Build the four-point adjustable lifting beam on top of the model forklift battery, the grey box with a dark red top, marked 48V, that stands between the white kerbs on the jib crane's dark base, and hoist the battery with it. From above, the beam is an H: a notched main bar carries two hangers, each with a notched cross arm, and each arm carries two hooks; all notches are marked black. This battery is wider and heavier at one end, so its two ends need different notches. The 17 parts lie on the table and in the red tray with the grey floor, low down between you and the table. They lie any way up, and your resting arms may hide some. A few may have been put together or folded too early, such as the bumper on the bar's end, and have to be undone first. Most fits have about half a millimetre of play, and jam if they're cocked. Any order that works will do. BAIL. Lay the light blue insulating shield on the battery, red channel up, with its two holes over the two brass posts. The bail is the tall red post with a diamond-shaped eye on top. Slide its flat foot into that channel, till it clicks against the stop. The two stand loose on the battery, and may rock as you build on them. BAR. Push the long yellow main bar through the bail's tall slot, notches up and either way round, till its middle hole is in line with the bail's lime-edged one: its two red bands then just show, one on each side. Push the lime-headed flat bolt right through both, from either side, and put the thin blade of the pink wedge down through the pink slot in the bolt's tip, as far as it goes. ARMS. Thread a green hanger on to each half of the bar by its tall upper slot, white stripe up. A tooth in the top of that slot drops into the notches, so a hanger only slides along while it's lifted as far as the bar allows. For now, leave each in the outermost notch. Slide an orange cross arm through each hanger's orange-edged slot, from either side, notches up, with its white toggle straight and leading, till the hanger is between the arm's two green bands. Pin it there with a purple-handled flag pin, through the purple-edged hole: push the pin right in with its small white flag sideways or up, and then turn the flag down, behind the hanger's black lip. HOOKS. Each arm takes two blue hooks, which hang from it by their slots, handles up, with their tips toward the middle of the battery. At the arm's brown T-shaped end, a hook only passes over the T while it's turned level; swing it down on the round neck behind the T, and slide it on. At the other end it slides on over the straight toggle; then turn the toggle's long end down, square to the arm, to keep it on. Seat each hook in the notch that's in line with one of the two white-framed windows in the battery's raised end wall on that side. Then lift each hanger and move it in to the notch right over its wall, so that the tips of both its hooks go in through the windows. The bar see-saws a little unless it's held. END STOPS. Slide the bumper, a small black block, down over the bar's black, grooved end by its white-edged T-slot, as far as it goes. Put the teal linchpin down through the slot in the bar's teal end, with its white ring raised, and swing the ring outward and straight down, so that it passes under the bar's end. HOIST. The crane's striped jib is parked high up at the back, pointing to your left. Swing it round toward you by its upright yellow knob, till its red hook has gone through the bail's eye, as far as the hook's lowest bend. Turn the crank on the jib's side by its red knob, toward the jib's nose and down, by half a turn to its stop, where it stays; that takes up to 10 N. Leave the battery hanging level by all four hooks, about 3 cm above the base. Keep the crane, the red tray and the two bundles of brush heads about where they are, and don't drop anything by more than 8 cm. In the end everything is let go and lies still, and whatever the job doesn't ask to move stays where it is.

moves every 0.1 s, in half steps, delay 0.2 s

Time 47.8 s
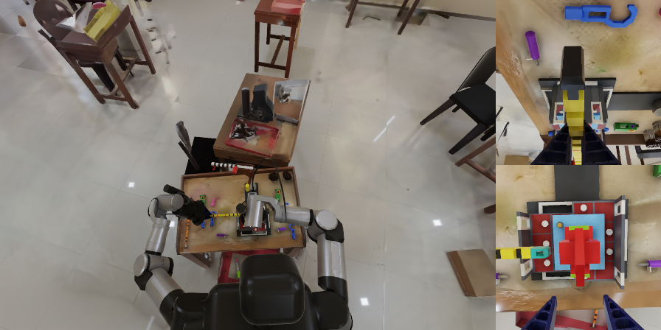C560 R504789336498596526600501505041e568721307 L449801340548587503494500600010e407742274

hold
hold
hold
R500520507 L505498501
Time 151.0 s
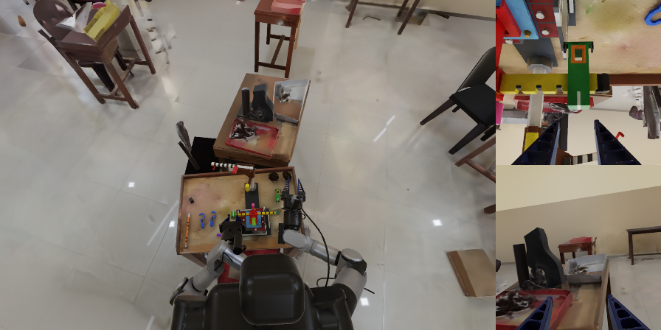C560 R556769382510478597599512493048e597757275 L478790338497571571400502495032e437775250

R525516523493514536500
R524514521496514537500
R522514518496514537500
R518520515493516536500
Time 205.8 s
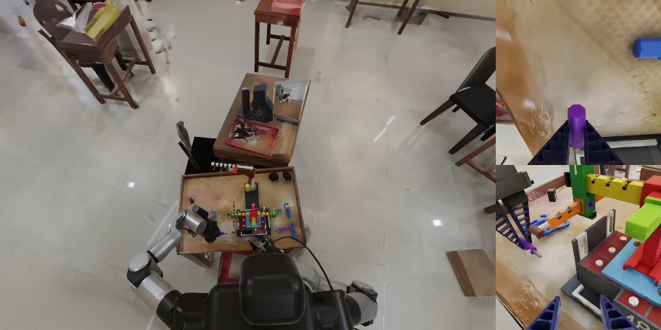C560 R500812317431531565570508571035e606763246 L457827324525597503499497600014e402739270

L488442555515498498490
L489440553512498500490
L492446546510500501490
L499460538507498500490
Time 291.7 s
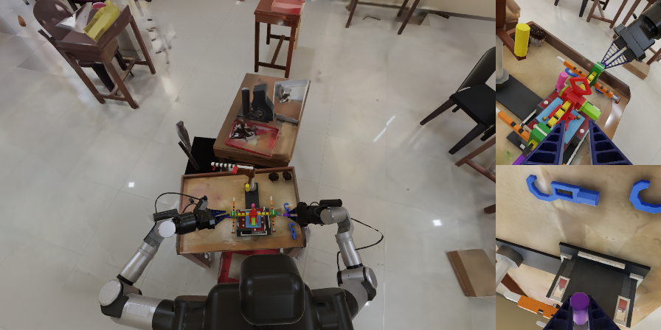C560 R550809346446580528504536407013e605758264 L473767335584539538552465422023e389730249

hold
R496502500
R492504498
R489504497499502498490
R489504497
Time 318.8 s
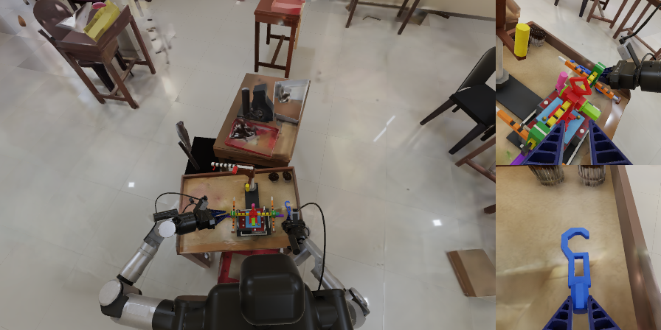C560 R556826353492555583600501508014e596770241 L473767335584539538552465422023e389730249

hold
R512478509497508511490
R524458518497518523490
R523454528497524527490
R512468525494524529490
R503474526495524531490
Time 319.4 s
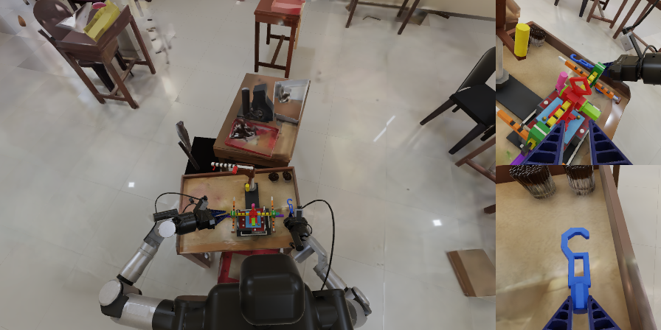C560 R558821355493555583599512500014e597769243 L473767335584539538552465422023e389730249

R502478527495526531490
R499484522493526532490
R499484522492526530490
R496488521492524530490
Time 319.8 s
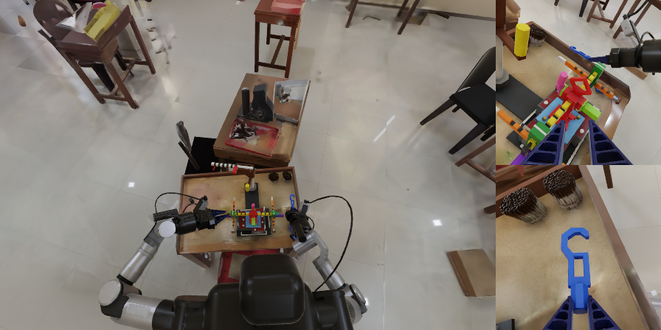C560 R559815360495558581593533482014e594770246 L473767335584539538552465422023e389730249

R492488523492524530490
R493492520492526530490
R490490519492526530490
R491492517492526530490
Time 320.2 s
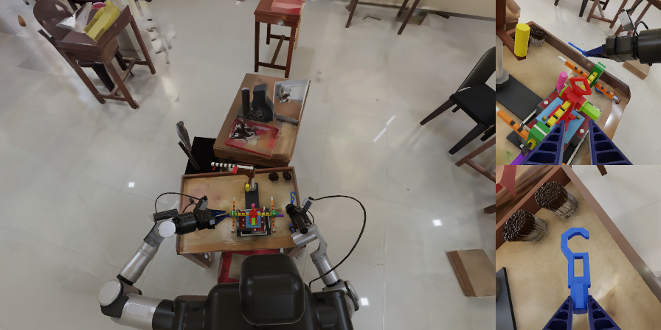C560 R558813364496561579578551464014e588772251 L473767335584539538552465422023e389730249

R489490518492526530490
R488492516489526529490
R488492516489526529490e488494532
R487492514491526528490e495492531
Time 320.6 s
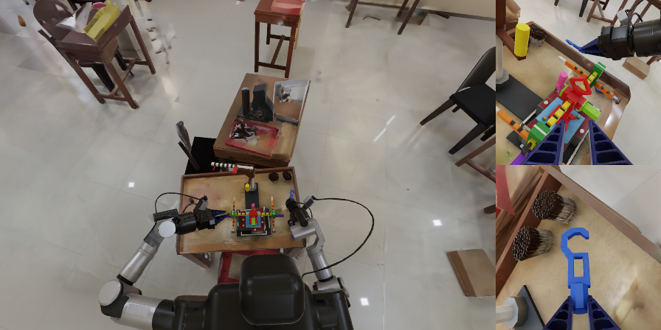C560 R555811368497565576557563448014e582774255 L473767335584539538552465422023e389730249

R486492512490524527490
R484492512488526528490
R486490512490528527490
R487490510490528527490e497490527
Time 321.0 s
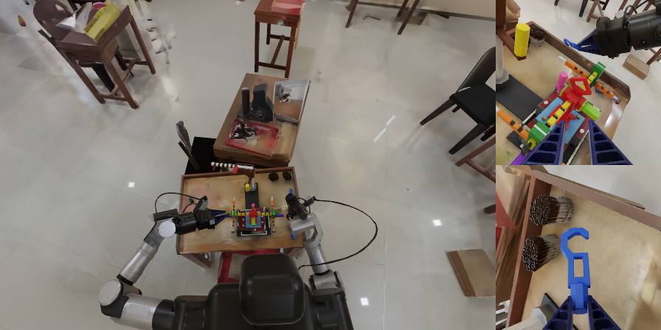C560 R552809371497570571532568435014e578773261 L473767335584539538552465422023e389730249

R487490510490528527490e510486529
R489490509491526524490
R483490507489526525490
R488490507489530525490
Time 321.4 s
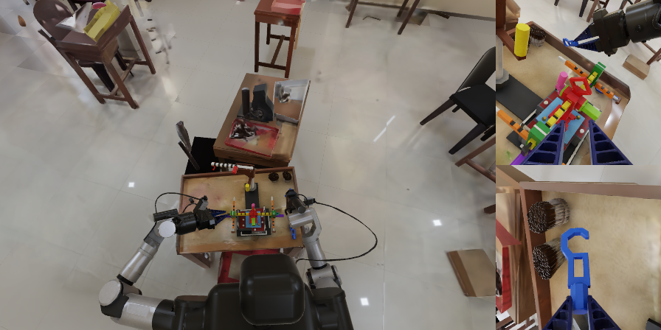C560 R550806373497574567504567426014e576771267 L473767335584539538552465422023e389730249

R488488507490530527490e503486526
R489488504489530525490e515484526
R493488504489528520490
R486488504490528522490
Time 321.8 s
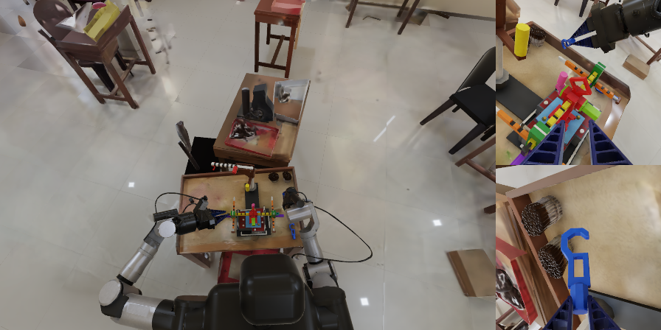C560 R547803375496578562475559424014e572769271 L473767335584539538552465422023e389730249

R488488503491530524490
R489488502492532523490e505486520
R489488502491532521490e515484522
R491490501489530518490
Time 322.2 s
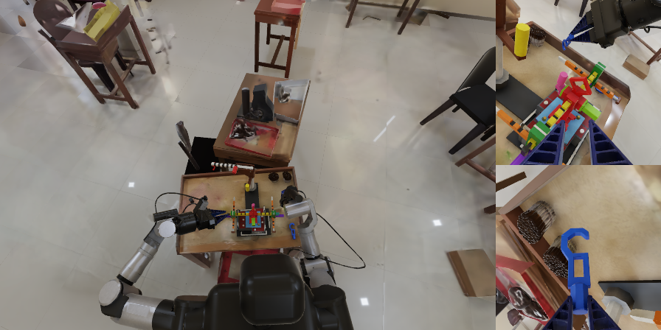C560 R545800376495582558449548428014e569767275 L473767335584539538552465422023e389730249

R486490499491530521490
R488490500491532521490e497490515
R490490499491534521490e506486518
R488490500494532517490
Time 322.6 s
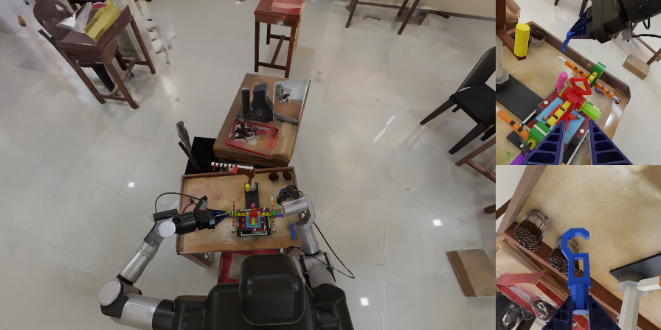C560 R543798376495584554427534440014e568765279 L473767335584539538552465422023e389730249

R485494497494532517490
R483496498493532520490e495492512
R483498498493534520490e503490512
R483504498496534516490
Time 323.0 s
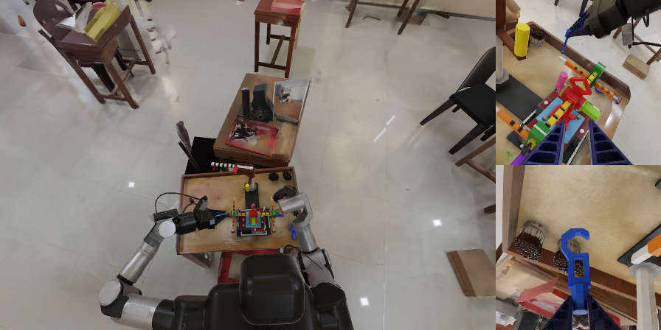C560 R540796376496586551411520460014e566763281 L473767335584539538552465422023e389730249

R475506496496532516490
R470514496495526515490e492494507
R475514501497522511490e506492510
R479516500499516505490
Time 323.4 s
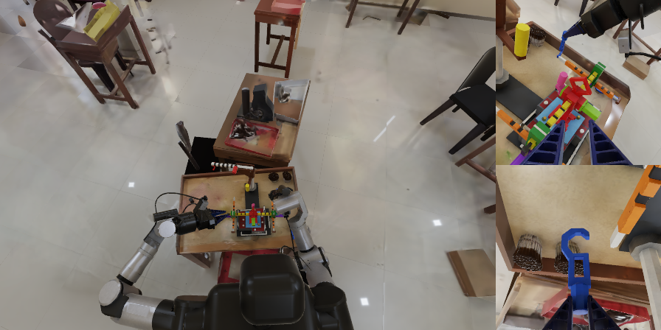C560 R536796376496587549402506482014e564762282 L473767335584539538552465422023e389730249

R484512500499510505490
R486510499499506505490e512492509
R489508502499506503490e521488513
R491508501500504500490
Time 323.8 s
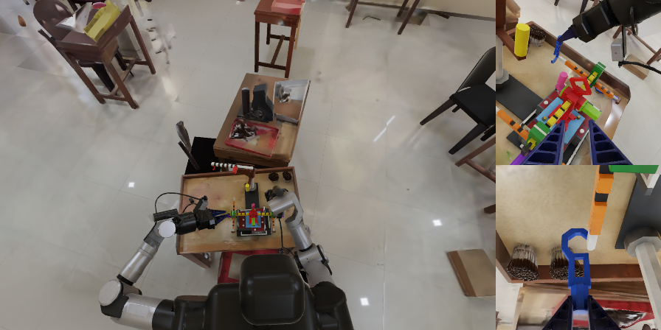C560 R532798376496587548400500493014e564761284 L473767335584539538552465422023e389730249

R488508500498504501490
R490510499498506501490
R488510500499504503490e515490510
R490508499e523488512
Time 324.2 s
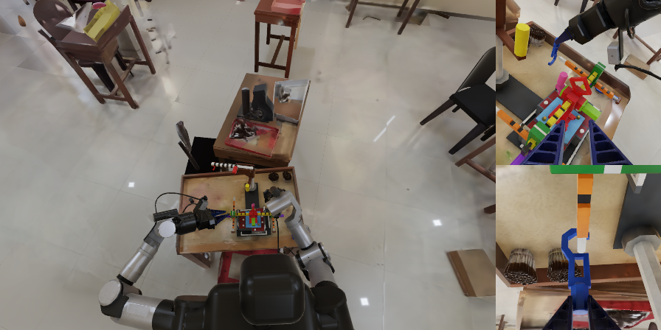C560 R530799376497588548400498497014e566760285 L473767335584539538552465422023e389730249

hold
hold
hold
hold
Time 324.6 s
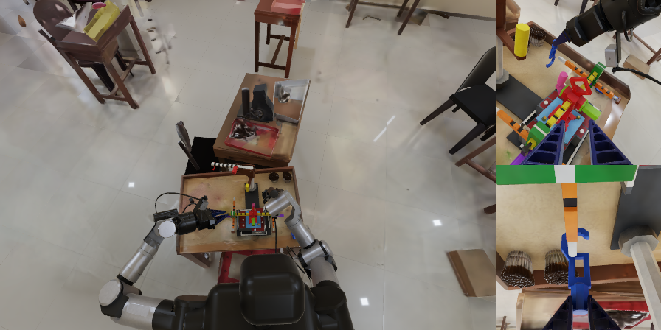C560 R529800376497587548400497498014e568759287 L473767335584539538552465422023e389730249

R503502494499504498490
R504502491
R502502492
R504504491498502497490e516494504
R506502490e518490508
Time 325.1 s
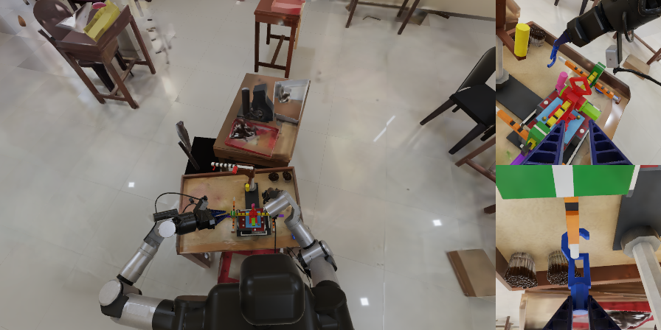C560 R529800376498588548400498499014e568759287 L473767335584539538552465422023e389730249

R504498495
hold
hold
hold
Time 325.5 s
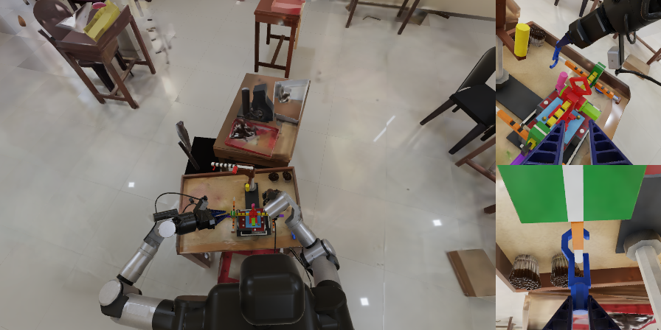C560 R530801374500588548400499500014e570758287 L473767335584539538552465422023e389730249

R500502493502502499490
R500502488
R499504487
R499502491
R500500493e514494504
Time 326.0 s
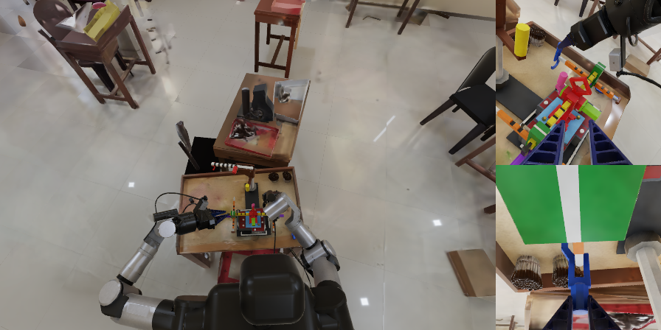C560 R530801373500588548400500501014e571758286 L473767335584539538552465422023e389730249

R501500490e516492504
R501498490
R498498492
R499502491
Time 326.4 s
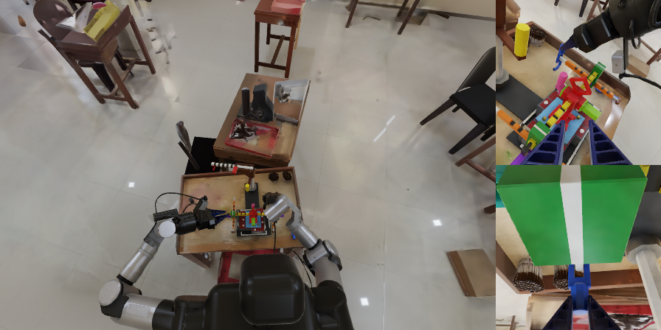C560 R530801371500588548400500501014e573758286 L473767335584539538552465422023e389730249

R500500488
R502502487
R502500492
R502500492
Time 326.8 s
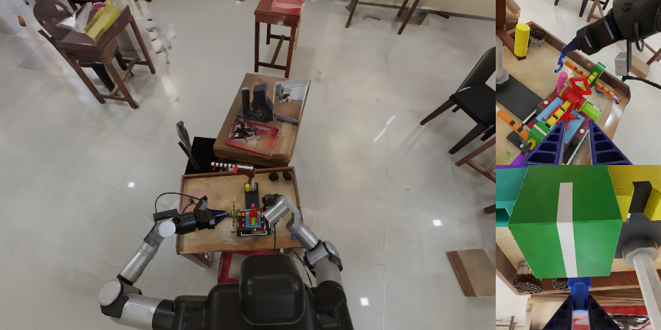C560 R530801369500588548400500501014e573759285 L473767335584539538552465422023e389730249

R501500490
R501502490
R500502493
R502500492
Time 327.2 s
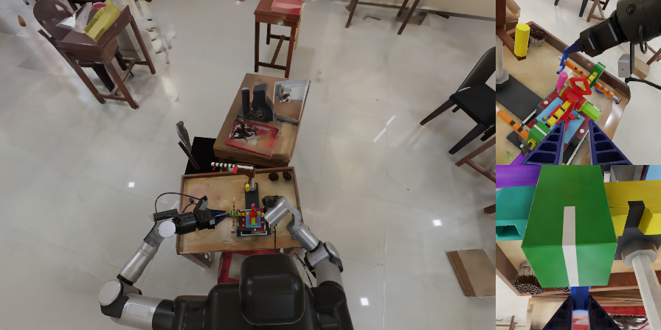C560 R530801367500588548400500501014e574760284 L473767335584539538552465422023e389730249

R503500489
R502500487
R500500493
R500500493
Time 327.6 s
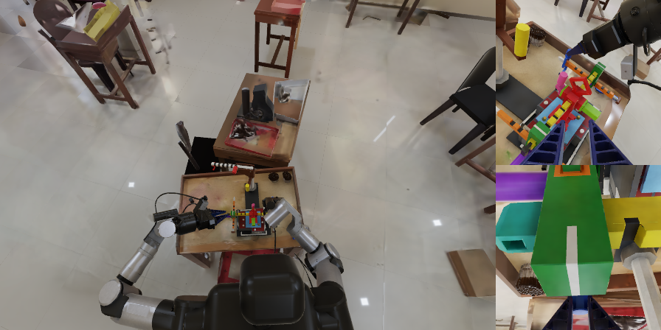C560 R530801365500588548400500501014e574760284 L473767335584539538552465422023e389730249

R501500490
R502502487
R502502492
R502500492
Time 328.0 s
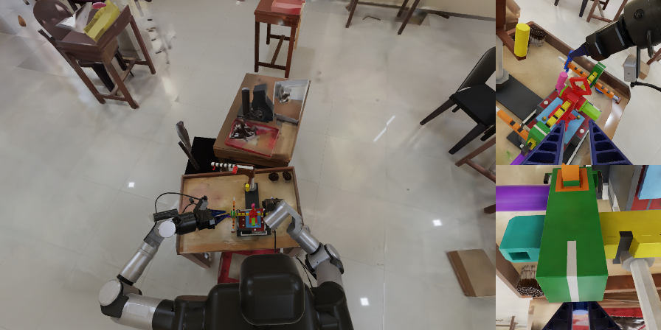C560 R530801363500588548400500501014e575761283 L473767335584539538552465422023e389730249

R501500490
R500500488
R502500492
R502500492
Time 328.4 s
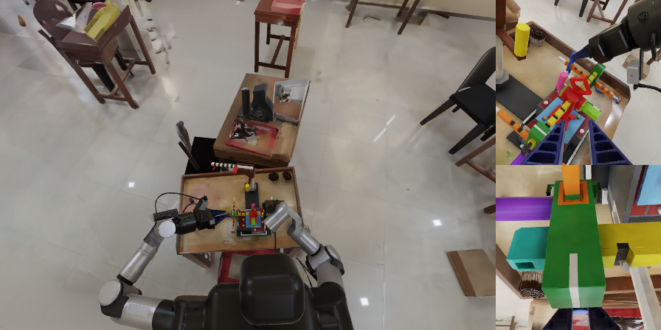C560 R530801362500588548400500501014e575762282 L473767335584539538552465422023e389730249

R501502490
R500502488
R502500492
R502500492
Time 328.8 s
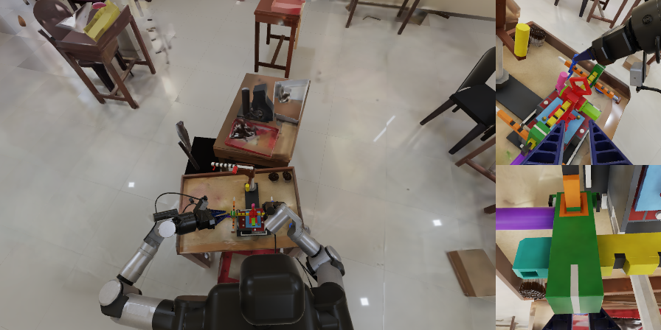C560 R530801360500588548400500501014e576762281 L473767335584539538552465422023e389730249

R501500490
R500500488
R502500492
R502502496
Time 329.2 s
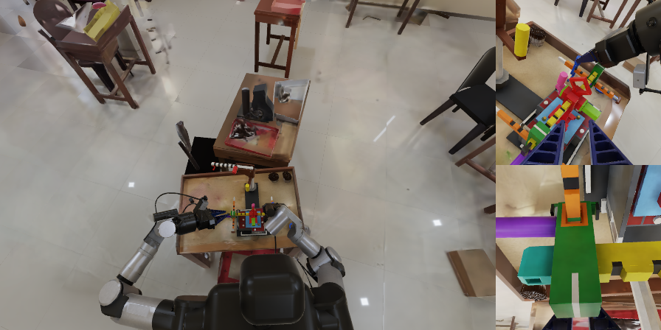C560 R530801358500588548400500501014e576763280 L473767335584539538552465422023e389730249

Re493506495
Re491506496
hold
hold
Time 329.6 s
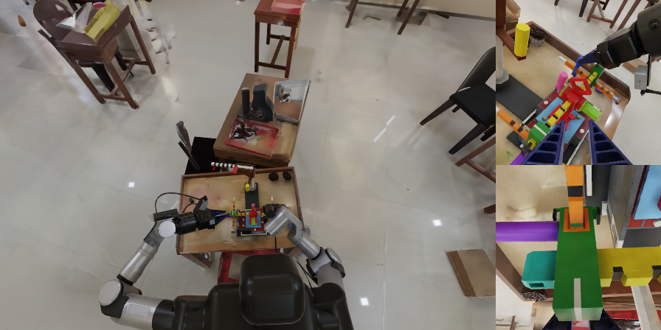C560 R530801357500588548400500501014e576764279 L473767335584539538552465422023e389730249

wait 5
R498504501
R498508501497498499490
R498510501
R498510501
R498506501
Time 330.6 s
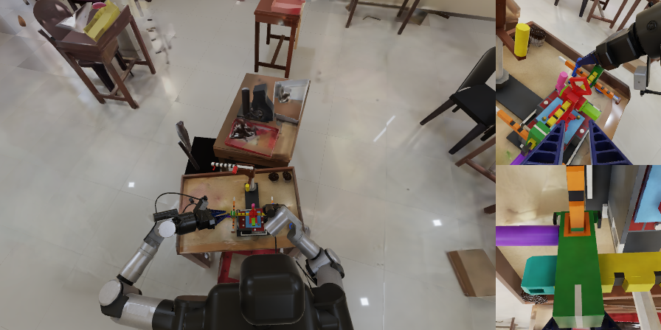C560 R530802357501588547400500501014e576764279 L473767335584539538552465422023e389730249

R499504498
hold
hold
R497502499500500500514
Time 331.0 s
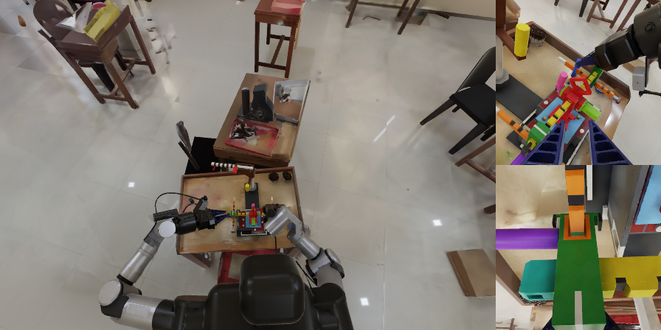C560 R530803357500588547400500501014e576764278 L473767335584539538552465422023e389730249

R497502499500500500512
R500500500500500500509
hold
hold
hold
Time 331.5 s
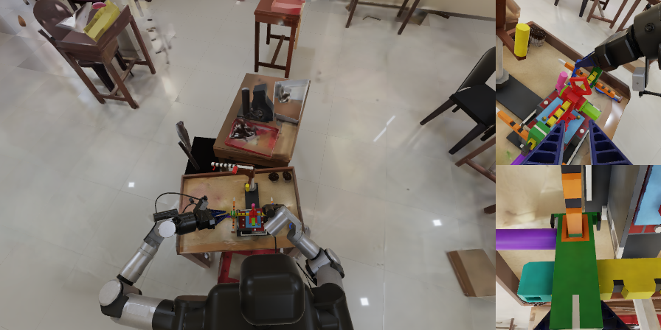C560 R530803357500588547400500500025e575764278 L473767335584539538552465422023e389730249

R500488493
R500476488
R498460480
R500448477
R509454492502502515475
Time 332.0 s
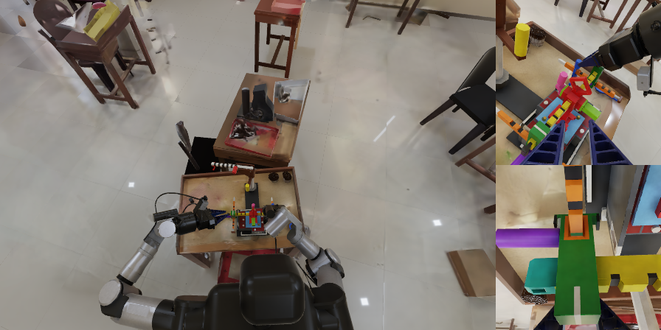C560 R530800355501588547400501501025e576764278 L473767335584539538552465422023e389730249

R518468511501506530475
R525488516497510534488
R516498516495510535500
R515504514493510536500
